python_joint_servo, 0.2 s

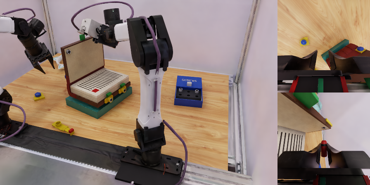R joints 41 90 71 -2 -4 -64, 391 0 266, 67 66 -35, 55 -11 83, 21. L joints -5 70 55 -45 -7 -54, 282 268 140, 49 7 -87, 68 -65 34, 43. Camera -556 -440 623, 81 26 -52, 30 -95 0
right.servo_j([0.711, 1.563, 1.242, -0.027, -0.074, -1.113])
right.gripper.move(0.021)
left.servo_j([-0.095, 1.215, 0.957, -0.792, -0.122, -0.943])
left.gripper.move(0.043)

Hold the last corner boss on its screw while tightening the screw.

right.gripper.move(0.000)
left.servo_j([-0.207, 1.125, 0.740, -0.694, -0.489, -0.987])
